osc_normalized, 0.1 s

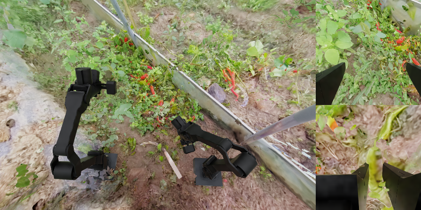R 186 -152 24, 24 3 -97, -92 -33 -23, 15. L 355 285 300, 76 -2 -64, -2 -100 1, 86. Camera -129 -19 996, 47 2 -88, 5 -100 0

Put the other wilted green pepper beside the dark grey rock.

[0.135, 0.003, 0.118, 0.012, -0.064, 0.031, 0.77, 0.000, 0.000, 0.000, 0.000, 0.000, 0.000, -1.00]
